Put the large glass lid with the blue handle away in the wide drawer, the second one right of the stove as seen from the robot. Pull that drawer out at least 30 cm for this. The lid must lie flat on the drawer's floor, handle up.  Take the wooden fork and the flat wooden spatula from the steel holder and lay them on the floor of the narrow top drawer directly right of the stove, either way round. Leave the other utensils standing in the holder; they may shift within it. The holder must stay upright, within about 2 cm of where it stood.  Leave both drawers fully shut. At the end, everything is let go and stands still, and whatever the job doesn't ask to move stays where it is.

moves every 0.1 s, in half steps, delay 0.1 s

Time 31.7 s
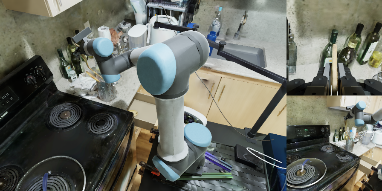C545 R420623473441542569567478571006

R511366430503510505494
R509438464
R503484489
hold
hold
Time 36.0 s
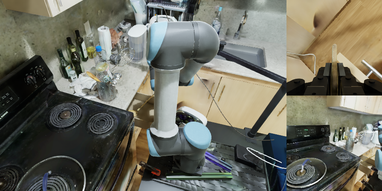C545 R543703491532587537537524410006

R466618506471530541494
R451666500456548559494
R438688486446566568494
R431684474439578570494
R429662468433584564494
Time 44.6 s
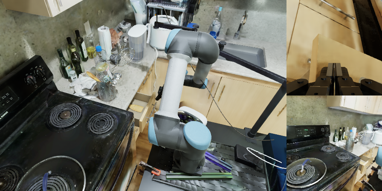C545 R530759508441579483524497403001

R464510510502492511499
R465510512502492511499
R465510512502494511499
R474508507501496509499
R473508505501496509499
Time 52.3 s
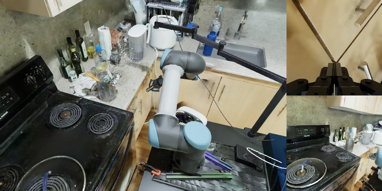C545 R513767542417550474555562444001

R541488571536488525499
R539488565536490525499
R537486557535490523499
R535488549533492520499
R531490540528494516499
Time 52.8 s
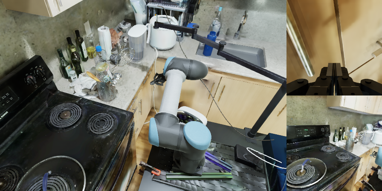C545 R522761558411540479545584470001

R526494531524496513499
R518498522518498510499
R511502510511498507499
R504506502
R501510497
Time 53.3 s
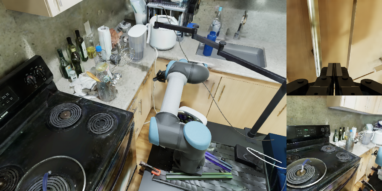C545 R527758564408536483539591486001

R500512496
R500512496
R500512496
R499508498
R500504500
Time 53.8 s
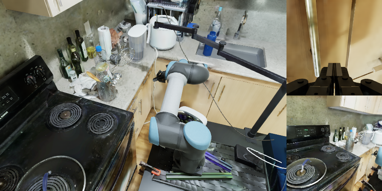C545 R527759564408536483538591486001

hold
hold
hold
hold
R494504501501502502540
R490506503502502503540
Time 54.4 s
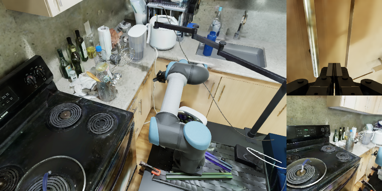C545 R527759564408536483538591486002

R486508504502504503540
R484506505502502503540
R482506504502502503540
R483504506503502505538
R482506504503502505527
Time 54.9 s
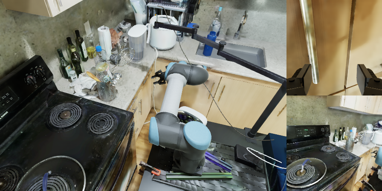C545 R525761565407533486535593486055

R482506504503502505515
R482506504
R482508504502502503500
R482508504502502503500
R480508503503502505500
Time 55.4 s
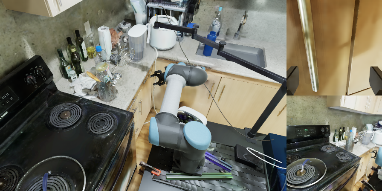C545 R522762566405530488532594488076

R480508503503502505500
R479508504
R480506505
R477506505500502500500
R479506504
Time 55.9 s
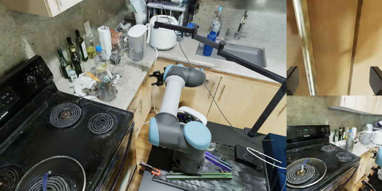C545 R519764567405528490529595489076

R477506505
R479500508
R479502508502500499500
R480504505
R480504505
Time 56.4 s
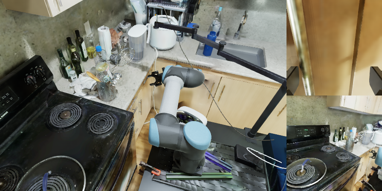C545 R515765568404528492529595488076

R495500499493496485500
R510498494485490472500
R523494488479488461500
R526492489479488461500
R518494491487494475500
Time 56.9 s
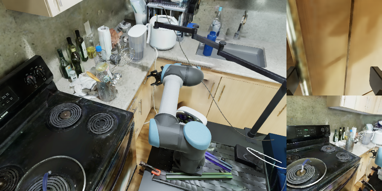C545 R517766568411542484545588482076

R518494491489494474500
R523492491488496472500
R524492490488496472500
R524492490488496477500
R524492490489496478500
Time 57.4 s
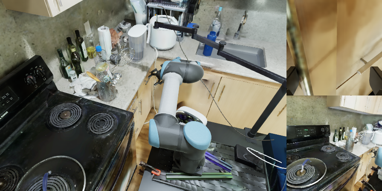C545 R522765566421557476562575476076

R532492487487496475500
R524494490492498479500
R524496490497498490500
R526498489
R532496487499496503500
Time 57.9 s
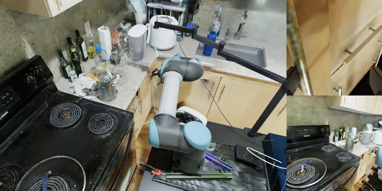C545 R527764564429565471571565472076

R532496487
R533498489498496504500
R534500486
R536502485
R529502487498498501500
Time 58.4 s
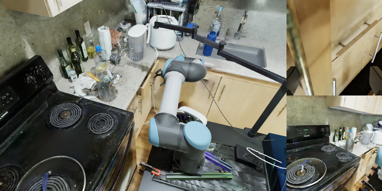C545 R534764561428562469570567473076

R530500489
R530500489
R537500487497498499500
R537500487
R537500487
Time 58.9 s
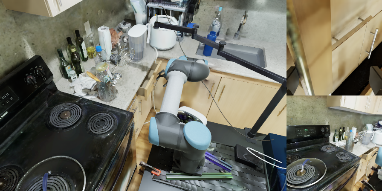C545 R540764559428561468569567473076

R536502485500498500500
R536500485
R534500486497496499500
R532500487
R532500487
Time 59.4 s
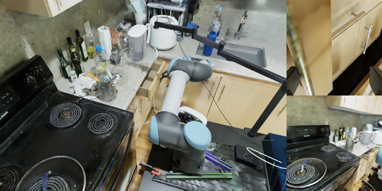C545 R547764556428561466569567473076

R536502485
R537502484
R536502485498498501500
R536500485
R536502485497496499500
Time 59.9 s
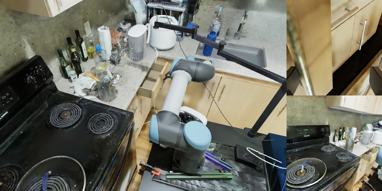C545 R554764554428560465569567473076

R534502486
R532500487
R532500487
R536500485
R536500485
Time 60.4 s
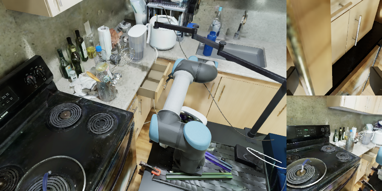C545 R560764551428560464569567473076

R537500484497498499500
R536500485
R537500484
R532502487
R532500487
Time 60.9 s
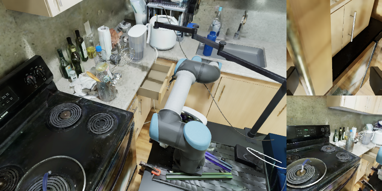C545 R567764549428559463569567473076

R532500487
R536500485
R536500485
R537500484
R537500484500498500500
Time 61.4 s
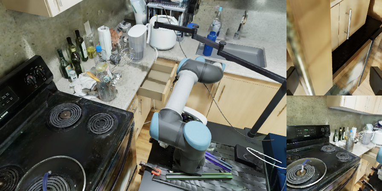C545 R574764546428559463569567473076

R537500484
R532500487
R529500487
R532500487
R536500485
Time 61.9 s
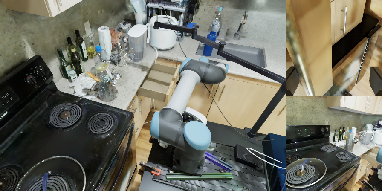C545 R580764544428559463569567473076

R536500485
R536500485
R536500485
R536500485
R532500487
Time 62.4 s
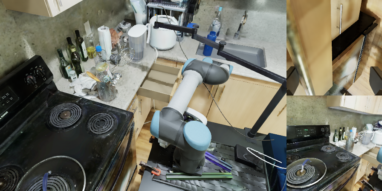C545 R587764541428559463569567473076

R532500487
R532500487
R534500486
R536500485
R536500485
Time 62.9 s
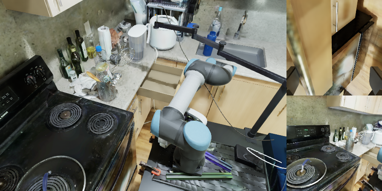C545 R594764539428559463569567474076

R536502485
R534502486
R530502489
R530502489
R532502487502500499500
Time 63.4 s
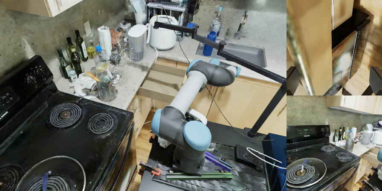C545 R601764536428559463569567474076

R536502485
R536502485
R536502485501502497500
R536502485
R536500485
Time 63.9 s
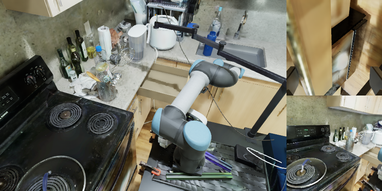C545 R607764533428559464569567473076

R532500487
R519488489498498501500
R506478491498496501500
R500468493496494500500
R501464495496494500500
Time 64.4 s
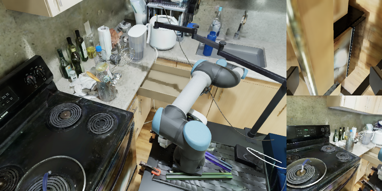C545 R611762531428559463569567473076

R501460497496494500500
R497462495496496500500
R496460498496494500500
R496458498496494500500
R498468501
